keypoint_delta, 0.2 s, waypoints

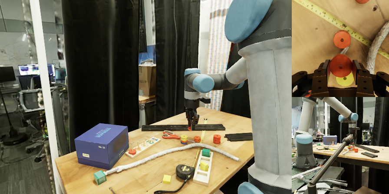R 228 373 821, 0 100 -1, 13 -1 -99, 33. Camera 466, -1 24 97, 100 5 0

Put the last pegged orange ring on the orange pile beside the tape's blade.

R504499499502500483498501519
